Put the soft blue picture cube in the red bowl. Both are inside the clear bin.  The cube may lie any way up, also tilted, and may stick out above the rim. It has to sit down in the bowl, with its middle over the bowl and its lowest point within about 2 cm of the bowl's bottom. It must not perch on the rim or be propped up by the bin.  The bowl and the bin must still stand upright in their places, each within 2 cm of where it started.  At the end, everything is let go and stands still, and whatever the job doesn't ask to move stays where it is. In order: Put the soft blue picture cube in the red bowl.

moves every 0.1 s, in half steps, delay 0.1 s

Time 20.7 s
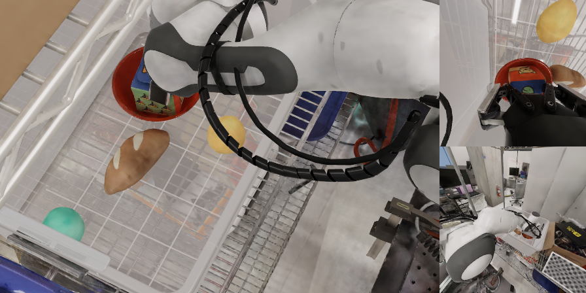C562 R479764422484599503472498404070e572658344

R491514507504500502518
R491512507504500502512
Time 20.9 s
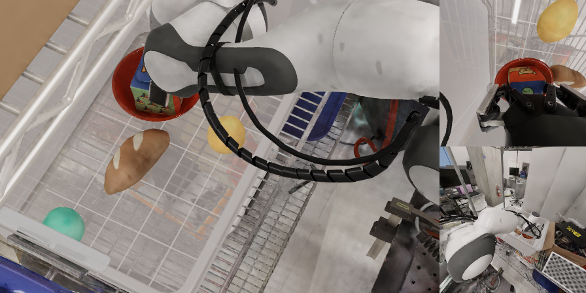C562 R479765422484599503472498404080e572659344

R491508509
R491504509
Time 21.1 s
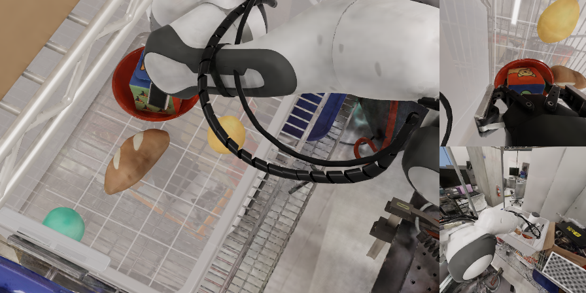C562 R479766422484599503472498404088e572659344

R491502509
R493502505
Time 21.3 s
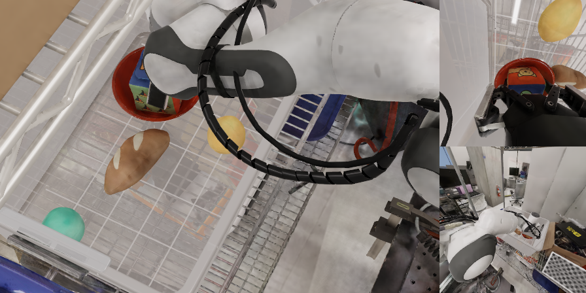C562 R479766422484599503472499404088e572660344

R496502503
hold
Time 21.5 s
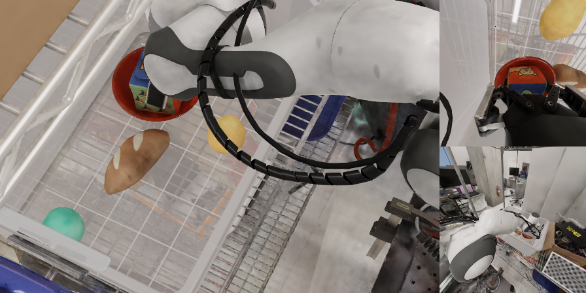C562 R478766423483598504472499404088e572661344

hold
hold
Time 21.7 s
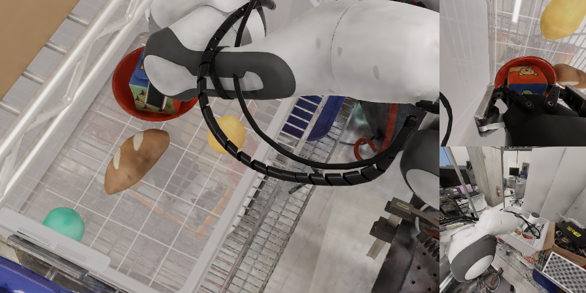C562 R478766423483598504472499404088e572661345

R504476499
R508454497
R515418494
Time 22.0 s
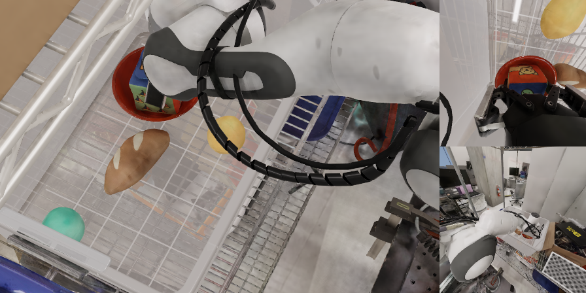C562 R478765423482598505472500404088e572660344

R523388491
R534370484
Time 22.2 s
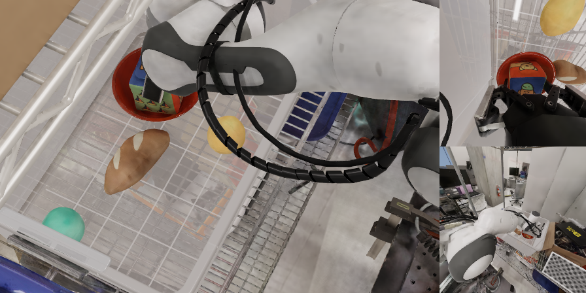C562 R476761424481598506472500404088e572658344

R543366477497500494500
R550384472495500491500
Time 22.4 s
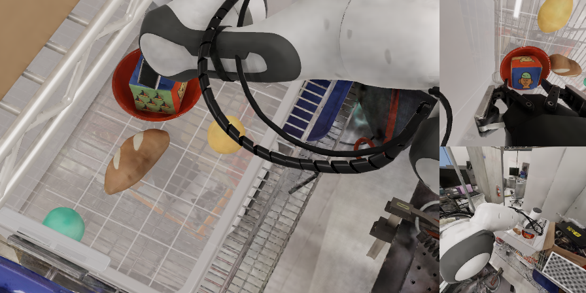C562 R476752425479597507471501404088e573653344

R554406470495498489500
R550444470495498489500
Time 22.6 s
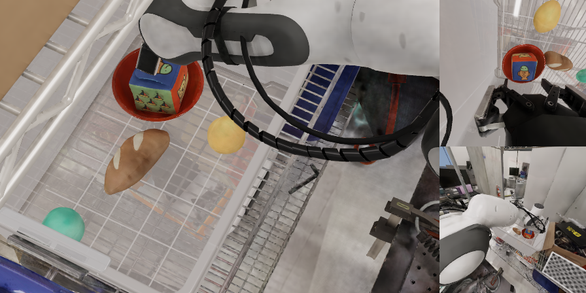C562 R476741425478597507471500404088e575645342

R546474471496498487500
R541492475496498487500
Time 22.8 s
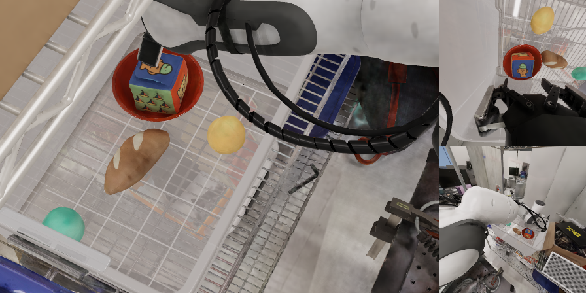C562 R477738425478597507471500404088e576642342

R537498476496498487500
R535496478497498490500
